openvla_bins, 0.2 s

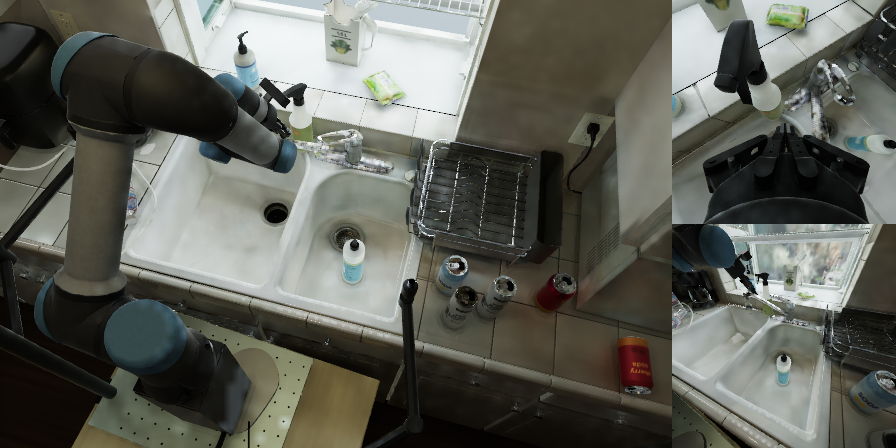R -141 -258 1360, 38 16 91, 64 67 -39, 1. Camera 1210, 0 -50 -86

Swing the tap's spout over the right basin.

128 128 126 128 128 128 0
